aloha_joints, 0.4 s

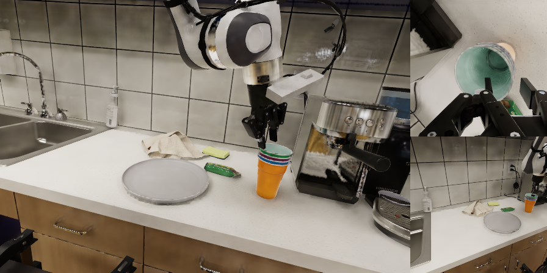R joints 1 19 -31 -127 11 163 -83, 543 -338 177, 25 -26 -93, -65 67 -36, 40. Camera -22 -263 336, 94 16 -29, 20 -97 10
[0.015, 0.330, -0.543, -2.211, 0.184, 2.842, -1.452, 0.46]

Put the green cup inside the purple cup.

[0.102, 0.118, -0.672, -2.303, -0.034, 2.735, -1.320, 1.00]
